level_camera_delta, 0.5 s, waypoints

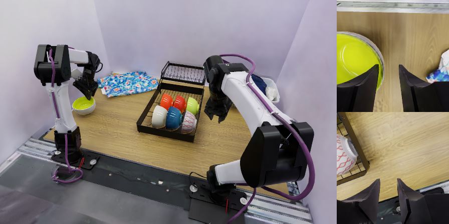R 189 458 509, 29 85 44, 83 1 -56, 29. L -455 582 834, -48 86 14, 25 -1 97, 34. Camera 652, 0 65 76, 100 0 0

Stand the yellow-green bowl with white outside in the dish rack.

R500500500500500500501 L503484511497500500501
